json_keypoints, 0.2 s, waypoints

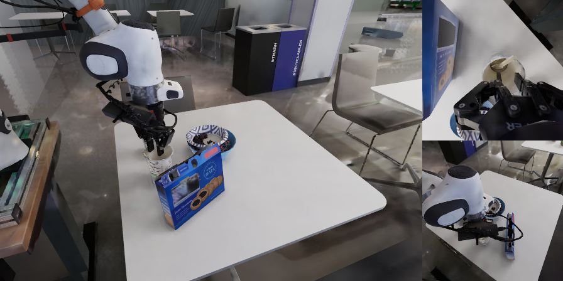R 448 -174 121, -1 0 -100, -65 76 1, 33. Camera 401 -761 553, 29 76 -57, 94 -35 1
{"arm": {"points": [448.8, -174.7, 240.8, 465.2, -194.6, 120.6, 430.4, -154.1, 121.0]}}

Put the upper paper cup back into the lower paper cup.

{"arm": {"points": [453.9, -177.8, 235.0, 470.2, -197.8, 114.8, 435.4, -157.1, 115.2]}}
